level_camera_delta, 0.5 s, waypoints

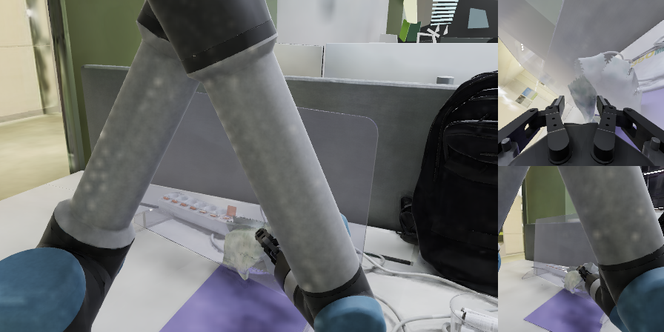R 43 428 804, -32 5 94, 60 78 17, 51. Camera 555, 0 31 95, 100 0 0

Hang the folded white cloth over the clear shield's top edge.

R496507497503497495505
